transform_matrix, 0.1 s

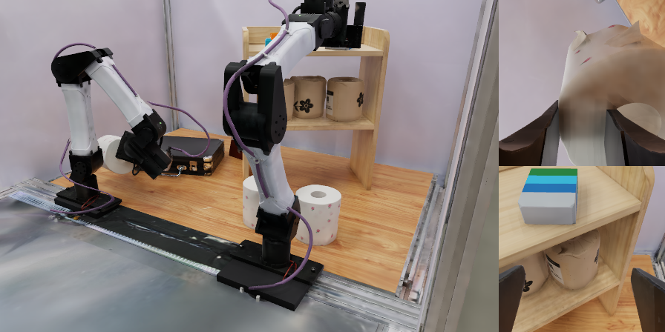R 357 -297 470, 100 3 0, 3 -100 -1, 88. L 157 288 139, 67 65 -36, -52 6 -85, 31. Camera -668 -616 553, 80 45 -38, 49 -87 0
right matrix: -0.003 0.030 1.000 0.357 -0.006 -1.000 0.030 -0.297 1.000 -0.006 0.003 0.470; gripper: 0.088
left matrix: 0.530 -0.518 0.671 0.157 -0.761 0.058 0.646 0.288 -0.373 -0.853 -0.364 0.139; gripper: 0.031

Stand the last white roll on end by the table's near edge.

left matrix: 0.530 -0.519 0.671 0.157 -0.760 0.061 0.647 0.288 -0.377 -0.852 -0.362 0.139; gripper: 0.000
